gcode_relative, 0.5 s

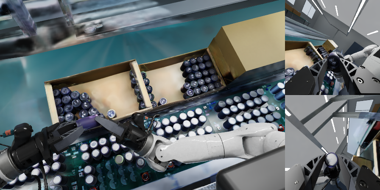R 306 202 332, 51 65 56, 53 27 -80, 35. L 300 249 344, 26 -96 -7, -78 -25 58, 35. Camera 98 129 834, 44 -14 -89, -31 -95 0

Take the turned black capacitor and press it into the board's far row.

T1 G91 G1 X-1.3 Y1.1 Z0.1 A0.0 B0.0 C0.0 S0.0
T2 G91 G1 X-0.2 Y0.6 Z0.3 A0.2 B0.0 C0.0 S52.5
